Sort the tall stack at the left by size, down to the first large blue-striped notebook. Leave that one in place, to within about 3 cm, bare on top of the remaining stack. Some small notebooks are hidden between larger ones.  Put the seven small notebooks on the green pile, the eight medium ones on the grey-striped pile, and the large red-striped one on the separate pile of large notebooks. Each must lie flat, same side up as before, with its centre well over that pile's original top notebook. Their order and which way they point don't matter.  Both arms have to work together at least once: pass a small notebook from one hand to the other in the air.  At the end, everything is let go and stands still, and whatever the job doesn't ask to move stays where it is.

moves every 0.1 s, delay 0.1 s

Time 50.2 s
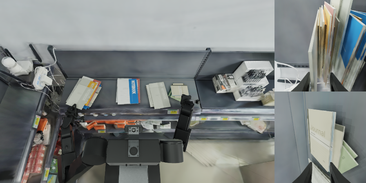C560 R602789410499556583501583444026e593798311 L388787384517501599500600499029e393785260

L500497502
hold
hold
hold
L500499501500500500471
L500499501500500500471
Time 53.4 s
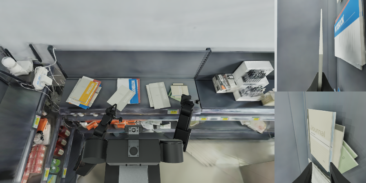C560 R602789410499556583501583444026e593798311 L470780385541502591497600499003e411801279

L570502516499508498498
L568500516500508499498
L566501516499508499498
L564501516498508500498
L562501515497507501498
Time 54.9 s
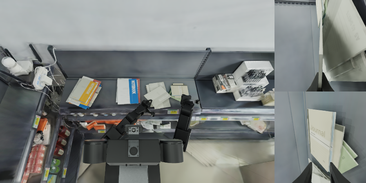C560 R602789410499556583501583444026e593798311 L537792400565518574489598486003e447804322

L500497503
L500497503
L500497503
L500497503
L501497502
L501498501
hold
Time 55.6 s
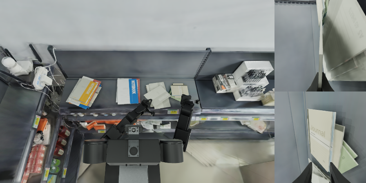C560 R602789410499556583501583444026e593798311 L537791401565518574488598486003e447804323

hold
hold
L501498500497500503528
L501497500493500507528
L503488501488500510520
L507477500485500512500
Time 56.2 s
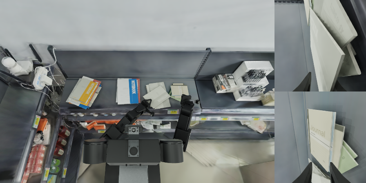C560 R602789410499556583501583444026e593798311 L536797401561534571476594475028e447802326

L504470496489500507500e523485527
L498475491492500504500e513490517
L482490485496499504500
L479492483
L471482487505496494500
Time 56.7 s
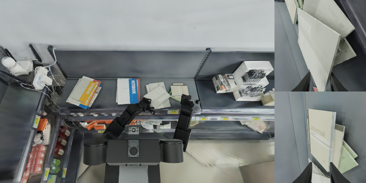C560 R602789410499556583501583444026e593798311 L533790397554555564463584460029e453798334

L459485494507492492500
L448481501509489491500
L444476503511488491500e456507478
L437479506509489493500e452502481
L431488508506490497500
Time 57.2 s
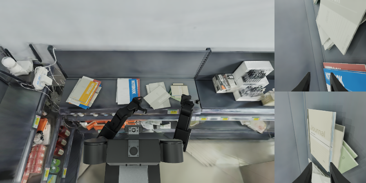C560 R602789410499556583501583444026e593798311 L513778398551536578480593470029e439801326

L429493511502490498500
L433498510500493499500
L429498514500492500500
L428501513498491501500
L429501513498491501500e456485484
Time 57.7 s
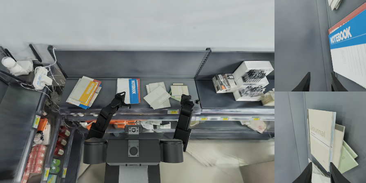C560 R602789410499556583501583444026e593798311 L479773405540531586486595472029e418798320

L430502513498492500500e455482483
L424506517497491503500
L426507517496491501500
L430508515495492501500
L428509515493491502500
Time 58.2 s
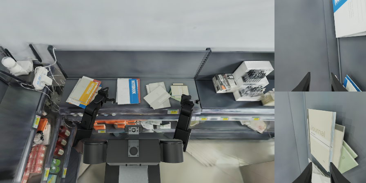C560 R602789410499556583501583444026e593798311 L447770412530532590489595470029e398789314

L430511514491491502500
L433510514490492502500
L436508514489493503500e471469502
L436509513488493503500e472466504
L442512511488493503500
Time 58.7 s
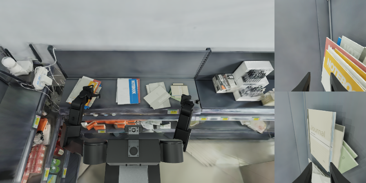C560 R602789410499556583501583444026e593798311 L415774419519546587490589455029e385777312

L453516509489494502500
L473519506492497501500
L482520504496498501500
L492514501
L496511498497499501500
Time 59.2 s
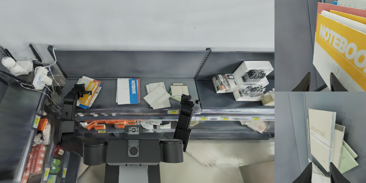C560 R602789410499556583501583444026e593798311 L399778423514555582491583446029e379769313

L497508497
L498507497
L497506498
L498506497
L498505497
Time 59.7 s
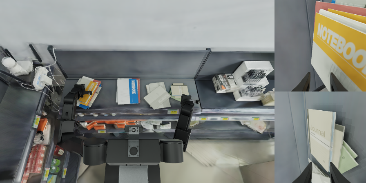C560 R602789410499556583501583444026e593798311 L399779423514556582491583445029e379769313

L499503498
L499502499
L500503499
L500502499
L500502499
L500502499
L500502499
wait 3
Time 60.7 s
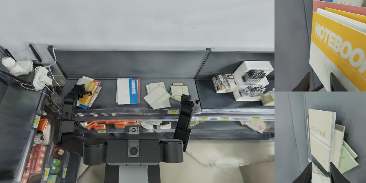C560 R602789410499556583501583444026e593798311 L399780422513557581491582444029e379769313

hold
L500506500
L500512499
L500512499
L501507499
L499503496
L498503490
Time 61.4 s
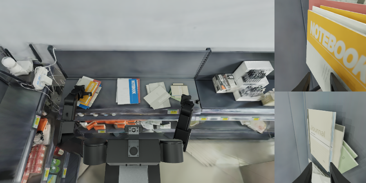C560 R602789410499556583501583444026e593798311 L398782422513556582490583445029e379769311

L494503480
L492504473
L491504471
L493503471
L496502478
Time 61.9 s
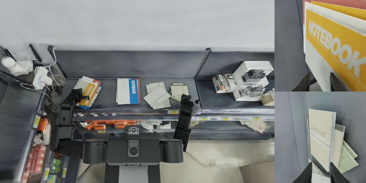C560 R602789410499556583501583444026e593798311 L394783413512556582490583445029e376769303

L499502484
L502502491
L502503495
L504498497
L503494497
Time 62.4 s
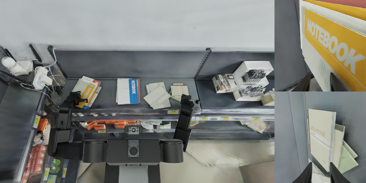C560 R602789410499556583501583444026e593798311 L392783408511556582490583445029e375768297

L502487495501501498500
L501481493503501498500
L496483480508500499500
L492488467512501498500
L491498456514501497500e502502434
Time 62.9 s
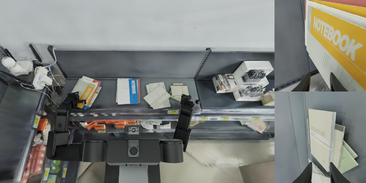C560 R602789410499556583501583444026e593798311 L391779402513552585492586449029e375768289

L489497455517500497500e510506432
L491498458519500496500
L492500464522499495500
L494506469520499494500
L491509473517498494500
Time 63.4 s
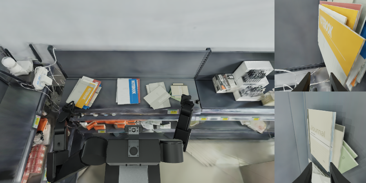C560 R602789410499556583501583444026e593798311 L387777383518519597494598482029e382774261

L489520483512497495500
L490534490507496496500
L495532500503497496500
L501525508502498496500
L505506517503499498500
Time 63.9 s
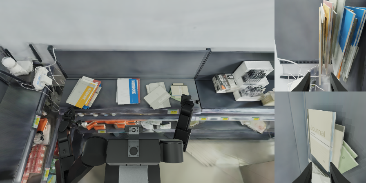C560 R602789410499556583501583444026e593798311 L384787377517503599497600498029e394783254

L507497523502499497500
L508493521502500498500
L506493519
L503495512
L501496507
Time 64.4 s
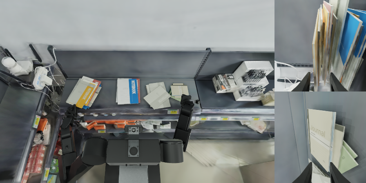C560 R602789410499556583501583444026e593798311 L387788384517501599499600499029e395786260

L500496504
L500496504
L500496504
L500496504
L500497503
L500498502
hold
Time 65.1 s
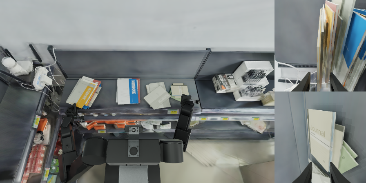C560 R602789410499556583501583444026e593798311 L387787385517500599499600500029e395787261

hold
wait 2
L500501500500500500471
L500500500500500500471
L501500500500500500485
L501501499
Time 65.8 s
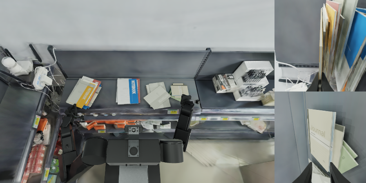C560 R602789410499556583501583444026e593798311 L387786385517500599499600501003e395787262

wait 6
L500493498502500500498
L500484496503500499498
L512479491503501499498
L524474486504502500498
L547479480503504500498
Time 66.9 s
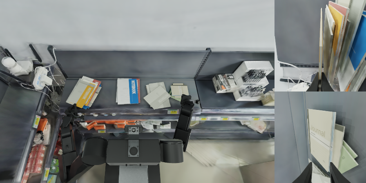C560 R602789410499556583501583444026e593798311 L389783384517499599500600501003e395787260

L562484477501505500498
L575487478501508500498
L581488482501510500498
L579490492501509500498e506506503
L579491498501510499498e504509515
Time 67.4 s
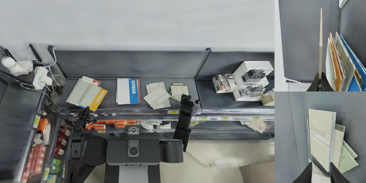C560 R602789410499556583501583444026e593798311 L419779377523500597499600501003e402790255

L579494506500511500498
L577490513503509499498
L577487516504510498498
L576492514502510497498
L574492514502509498498
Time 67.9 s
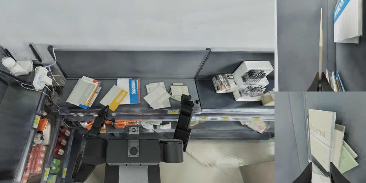C560 R602789410499556583501583444026e593798311 L455782382536503593498600498003e409798268

L574494515501509498498e525517549
L573497515500509499498e526514551
L569501516500509501498
L568503515498509500498
L567504515498509500498
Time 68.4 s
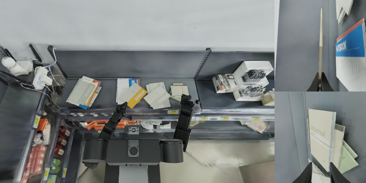C560 R602789410499556583501583444026e593798311 L491781389549503587498600498003e423806291

L563503515498508501498
L561506514497508502498
L560505512497508502498e529496542
L559506512496508503498e528492542
L551510511496508504498
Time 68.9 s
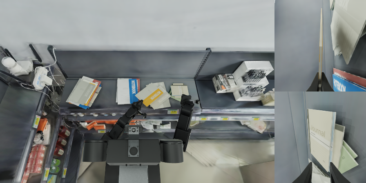C560 R602789410499556583501583444026e593798311 L521784395559509580494600493003e439808309

L543513510496507503498
L525518506496504503498
L510519504497501503498
L502511502e494497507
L501504501e494497507
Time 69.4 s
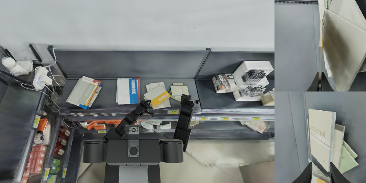C560 R602789410499556583501583444026e593798311 L535790398564517575489599487003e447806318

hold
L495501504
L495501504
L496501504
L498500502
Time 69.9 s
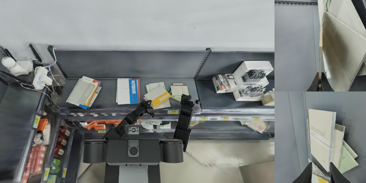C560 R602789410499556583501583444026e593798311 L536790398565517574489599487003e446805319

hold
hold
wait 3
L501498501496500503528
L501497501493500506528
L503487501489500510520
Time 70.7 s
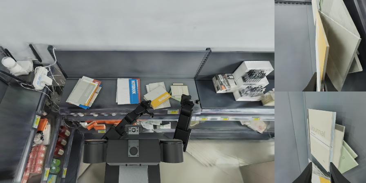C560 R602789410499556583501583444026e593798311 L535794398564525573483597482019e447804322

L505479500485500512500
L504474497488500509500e525485530
L499480492490500506500e517488521
L486487490497499504500
L482488488500498498500
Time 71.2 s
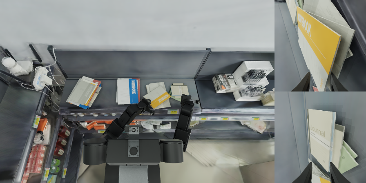C560 R602789410499556583501583444026e593798311 L532791397554555564463584459029e452799332

L471482492506495493500
L458483497509491491500
L444486501510488492500
L441482503510488492500e455507475
L436485504507489495500e453502479
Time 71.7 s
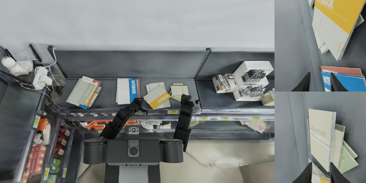C560 R602789410499556583501583444026e593798311 L516781397552538576479592468029e442802325

L431491506505491498500
L431495508502491498500
L432500507499492500500
L430499508499492501500
L429500508499492501500
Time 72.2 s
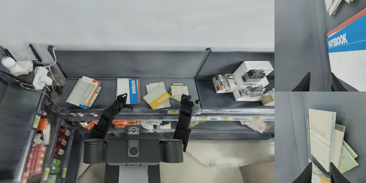C560 R602789410499556583501583444026e593798311 L483775402542531585486595472029e420800318

L429501508498492501500
L431502509498492501500e458484479
L430503510498492501500e458481479
L426510511496491502500
L428512510494491502500
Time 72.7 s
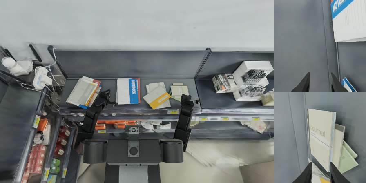C560 R602789410499556583501583444026e593798311 L450770407532530590489595472029e400792310

L431514510492492502500
L432515510490492502500
L433516511488492502500
L437514512488492503500e472470500
L438509513488492503500e472466505
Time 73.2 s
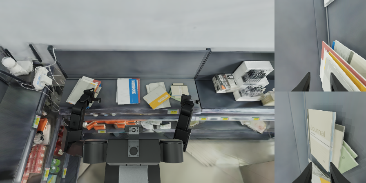C560 R602789410499556583501583444026e593798311 L419775412522543587490590458029e387781305

L444512511488493504500
L456517509489495502500
L474522506492498501500
L482522504496498501500
L492516501497499501500
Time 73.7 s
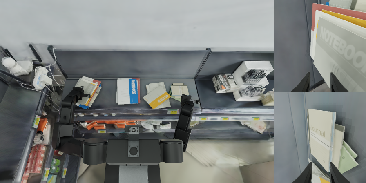C560 R602789410499556583501583444026e593798311 L398778417514555582491584446029e378769307

L497513498497499501500
L499509497
L499508497
L499508497
L499507498
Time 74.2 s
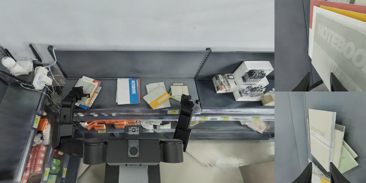C560 R602789410499556583501583444026e593798311 L397780417514555582491583445029e377769307

L500506498
L500506498
L501505498
L501505499
L501503499
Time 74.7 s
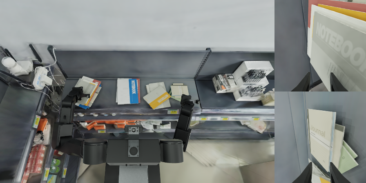C560 R602789410499556583501583444026e593798311 L396780417513556582491583445029e377769307

L501502500
hold
hold
hold
L500506500
L500512500
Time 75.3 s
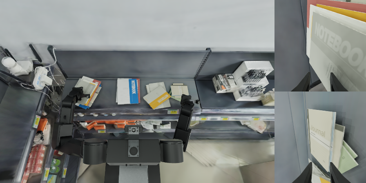C560 R602789410499556583501583444026e593798311 L396781417513556582491583444029e377769307

L500512499
L501507499
L500502495
L499503490
L496503481
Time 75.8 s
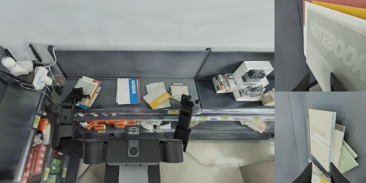C560 R602789410499556583501583444026e593798311 L395783416512556582490583445029e377770305

L494504475
L493502477
L495502483
L499502490
L500502494
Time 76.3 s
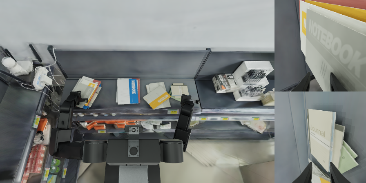C560 R602789410499556583501583444026e593798311 L393783409512555582491583445029e376770298

L501498496
L501494496
L500487493500501499500
L498480492502501499500
L492483478508500500500
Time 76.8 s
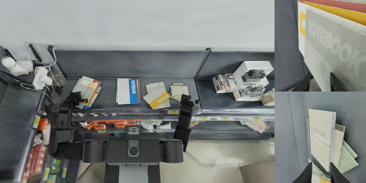C560 R602789410499556583501583444026e593798311 L393783407513557581492582443029e376769295

L489486466513500499500
L488497454513501498500
L488494456517501498500e509503433
L488495460520499497500e520512437
L492502462521499496500
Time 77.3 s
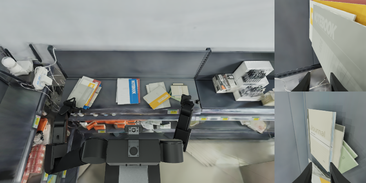C560 R602789410499556583501583444026e593798311 L386779390515535592493594466029e378771271

L493504469520499494500
L491507473517498495500
L488518484512497497500
L490531490508497496500
L494530500504498497500
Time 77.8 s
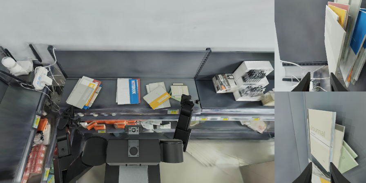C560 R602789410499556583501583444026e593798311 L384782377517503598497600498029e392782255

L500522509502499497500
L505503519503499498500
L506493524
L508491521
L507492518e496503516
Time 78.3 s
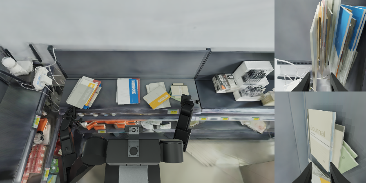C560 R602789410499556583501583444026e593798311 L385789382516501599499600499029e396787258

L504493512e496501511
L502494507
L498491505
L498491505
L498491505
L498491506
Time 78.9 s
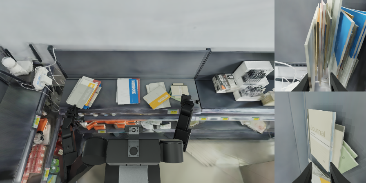C560 R602789410499556583501583444026e593798311 L387790384516501599500600499029e395787261

L499493504
L499495502
L500498501
L500498500
hold
L500499500500500500471
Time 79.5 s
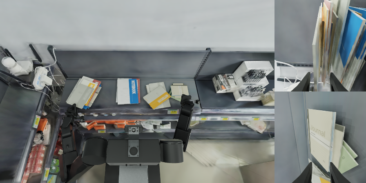C560 R602789410499556583501583444026e593798311 L387789385516500599500600500029e395788262

L500499500500500500471
L500498500500500500485
hold
hold
hold
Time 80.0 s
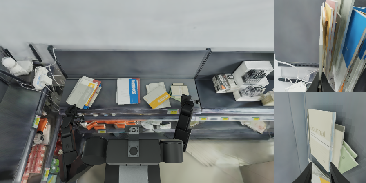C560 R602789410499556583501583444026e593798311 L386788385516499599500600501003e395787262

hold
L500502499
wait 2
L500492498501501500498
L500484497503501500498
L512480492503501500498
L524476486504502501498
L548478479503505501498
L562484477501505500498
